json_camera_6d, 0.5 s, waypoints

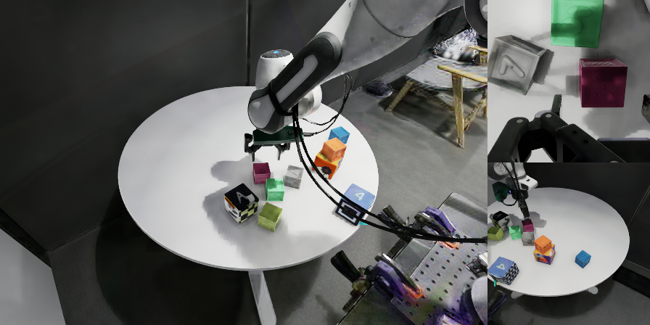R 72 -12 835, 0 71 70, -100 6 -6, 80. Camera 676, 1 -71 -70
{"arm": {"position": [0.072, -0.012, 0.835], "rotation": [0.085, 0.701, -0.708, -0.996, 0.057, -0.063], "gripper": 0.080}}

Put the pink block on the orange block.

{"arm": {"position": [0.064, -0.007, 0.848], "rotation": [0.077, 0.707, -0.703, -0.997, 0.055, -0.054], "gripper": 0.088}}
